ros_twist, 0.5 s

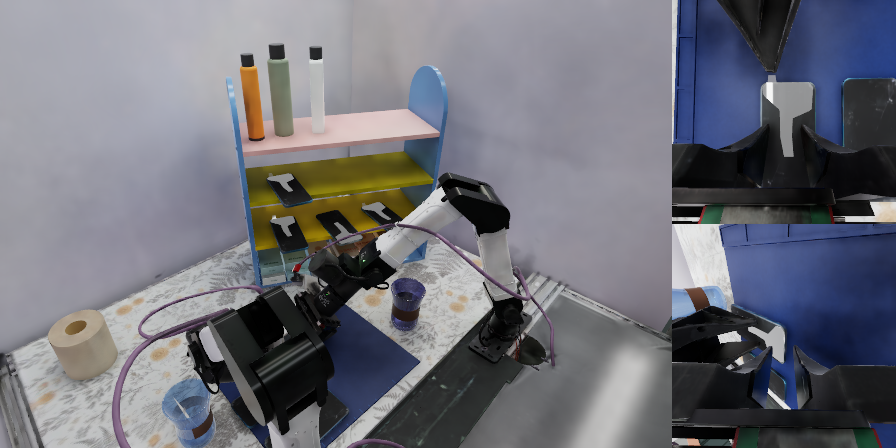R 281 88 41, 33 63 -70, 1 -74 -67, 26. L 261 176 30, 0 -76 -65, -100 0 0, 39. Camera -201 457 750, 60 -59 -54, -70 -71 0

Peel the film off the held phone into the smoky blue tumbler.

right_twist: {linear: {x: -0.001, y: 0.012, z: -0.011}, angular: {x: -0.01, y: 0.02, z: 0.00}}
right_gripper: {position: 0.020}
left_twist: {linear: {x: -0.011, y: 0.018, z: -0.027}, angular: {x: 0.12, y: 0.04, z: 0.01}}
left_gripper: {position: 0.039}
